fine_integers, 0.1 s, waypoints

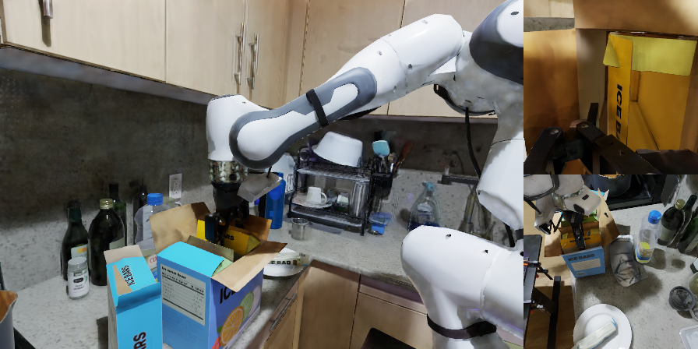R 478 28 201, 0 -13 -99, -13 98 -13, 80. Camera 90 469 478, 57 -81 -17, -81 -58 7
47775,2757,20078,2063,-31195,1978,8048

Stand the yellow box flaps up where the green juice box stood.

47751,2880,19576,2108,-31367,1894,7878
